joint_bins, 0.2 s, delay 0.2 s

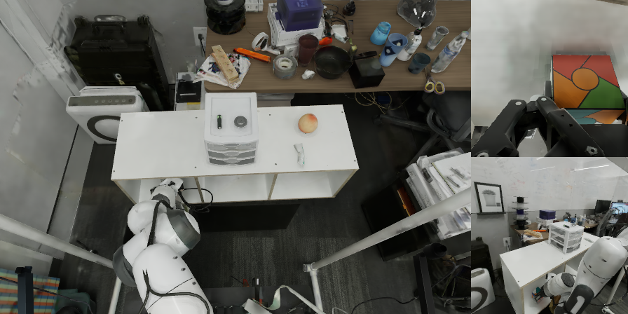R joints 35 89 -9 -79 12 200 11, 640 287 28, 53 13 -84, -22 98 2, 59. Camera 128 -20 1315, 46 0 -89, 0 -100 0

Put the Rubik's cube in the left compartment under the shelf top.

129 128 128 128 131 128 128 242
